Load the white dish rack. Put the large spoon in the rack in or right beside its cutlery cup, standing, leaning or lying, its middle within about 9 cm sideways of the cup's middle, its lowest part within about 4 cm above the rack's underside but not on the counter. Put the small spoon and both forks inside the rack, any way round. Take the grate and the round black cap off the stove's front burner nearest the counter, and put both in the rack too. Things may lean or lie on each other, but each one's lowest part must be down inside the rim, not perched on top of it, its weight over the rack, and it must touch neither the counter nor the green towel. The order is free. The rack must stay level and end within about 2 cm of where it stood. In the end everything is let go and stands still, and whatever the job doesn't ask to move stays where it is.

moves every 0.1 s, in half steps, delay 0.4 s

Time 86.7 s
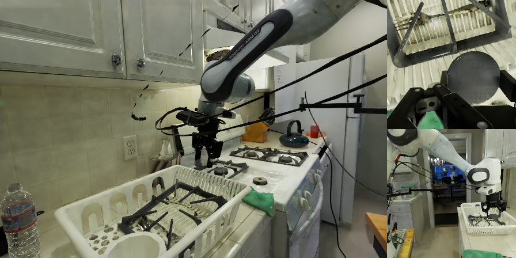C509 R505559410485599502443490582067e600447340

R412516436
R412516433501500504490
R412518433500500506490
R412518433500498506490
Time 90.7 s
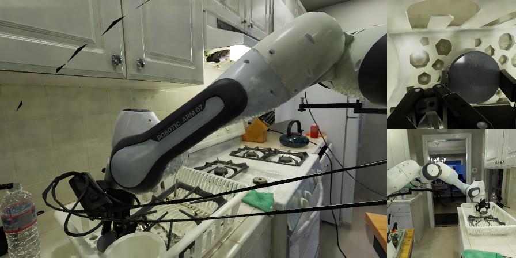C509 R444591358473596502429479567067e570489329

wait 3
R502498499500500500516
R503496500500500500516
R503494500500500500516
R503492500500500500510
R518456505500496497500
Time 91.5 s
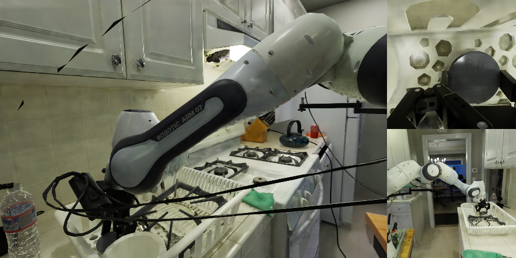C509 R444591358472596501429479567067e570489329

R535422509500494497500
R562404534500484494500
R590400554501474492500
R609420567502470490500
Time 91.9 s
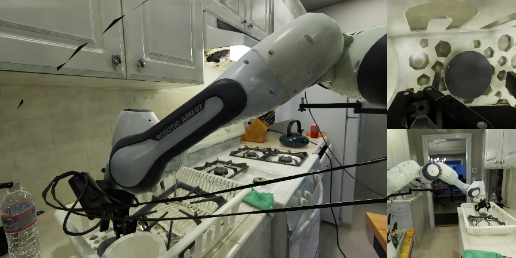C509 R443590358472596501429479567082e570488329

R617440570501470489500
R613462556501472489500
R607474547501472489500
R605478544502472490500
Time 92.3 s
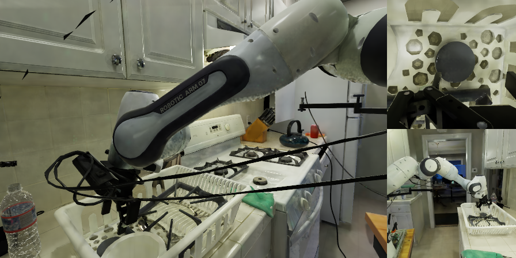C509 R445579363471596500425477563082e573481331

R599480541501474492500
R602478546501474492500
R603476548501474492500
R600476548501476492500
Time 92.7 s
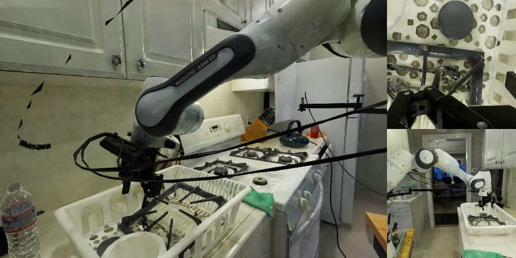C509 R456572375474597498418479553082e578471336

R600476548501474492476
R602478549502474493476
R597480548502474493478
R599480549502474493488
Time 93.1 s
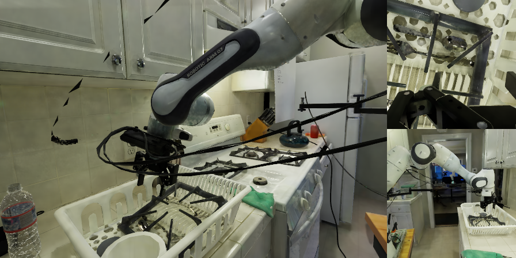C509 R466569385476597496412480544082e583465340

R599480549502474490500
R596482546502476490500
R596482549503476492500
R597484550502474493500
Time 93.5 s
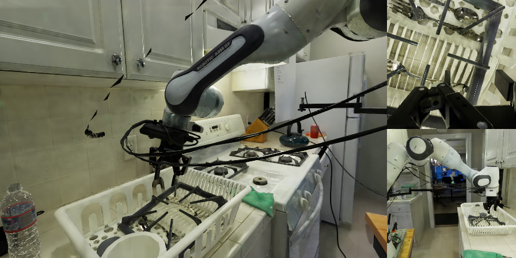C509 R475566395478597494408481535059e587461344

R595484547502474493500
R597486550501474492500
R597488553503474492500
R593490549503474492500
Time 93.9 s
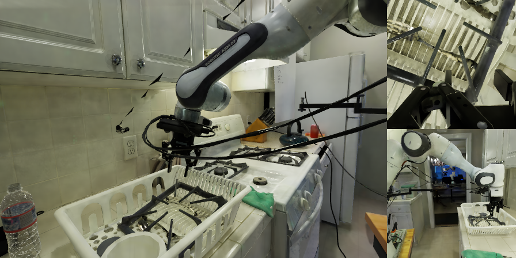C509 R485564404480598493405483525057e591457347

R593496552503474492500
R594502553502474490500
R592504550502474490500
R590514554502474490500
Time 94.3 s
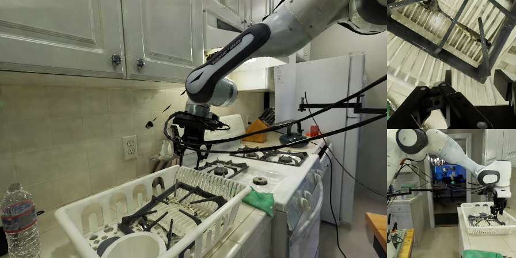C509 R495562414483598492402484515057e595455351

R588522555503472492500
R581528554503474492500
R576546553503472492500
R570560553504472489500
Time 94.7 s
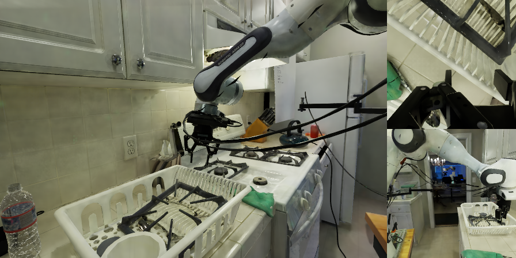C509 R504562424485599491401486504057e597455355

R562568549504472489500
R549574556504470489500
R536576562504468489500
R527572564504470489500
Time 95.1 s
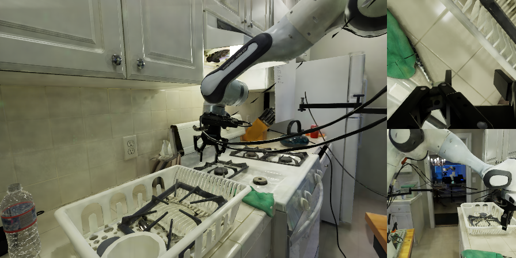C509 R514565433488599491401487493057e599456358

R515566575502468487500
R505556578502466487500
R498546579502468487500
R494536566502474487500
